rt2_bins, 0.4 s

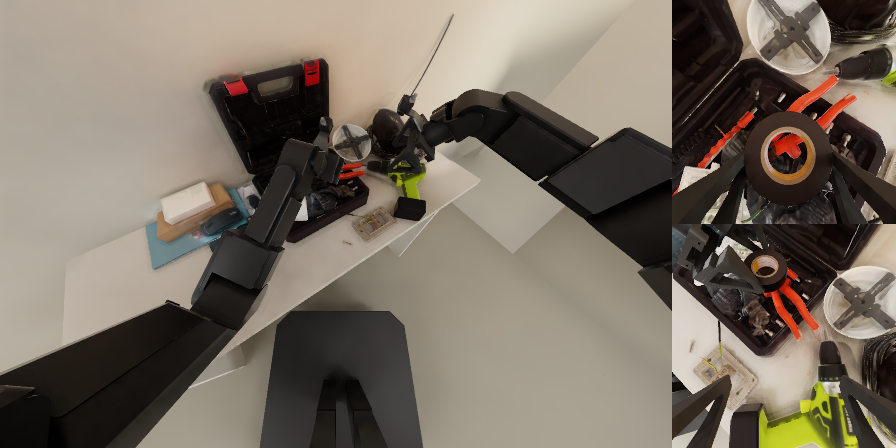R 617 -128 163, 19 62 -76, 96 -28 1, 98. L 627 52 107, 60 -25 -76, -38 -92 0, 71. Base. Camera 216 25 502, 50 0 -87, 0 -100 0

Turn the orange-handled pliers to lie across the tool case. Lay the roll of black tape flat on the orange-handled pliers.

0 123 121 132 130 127 120 0 135 130 120 129 129 130 177 128 128 128
